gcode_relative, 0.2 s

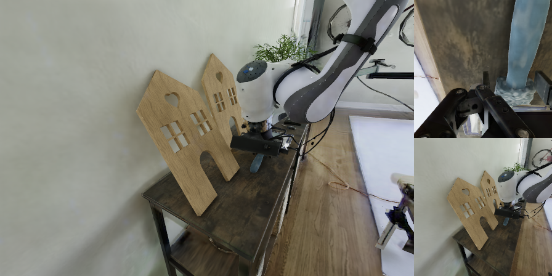R 536 -123 33, 1 -47 -88, 100 6 -2, 55. Camera 380 435 363, 53 -73 -42, -82 -57 -6

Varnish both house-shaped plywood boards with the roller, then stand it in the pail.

G91 G1 X-0.3 Y0.0 Z-3.4 A0.0 B0.0 C0.0 S55.6
